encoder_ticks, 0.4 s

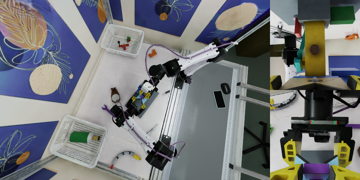R joints 36 77 58 -13 -30 -16, 279 -5 222, 31 83 -47, 93 -36 -2, 25. L joints -21 115 86 -62 60 -87, 291 30 130, -33 -80 -51, 92 -39 1, 67. Camera 293 115 847, 8 -22 -97, -95 -31 -1
2456,2928,2703,1905,1711,1864,25,1804,3354,3032,1339,2732,1059,67

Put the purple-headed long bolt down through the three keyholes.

2458,2935,2686,1908,1720,1869,0,1804,3354,3032,1337,2730,1061,26
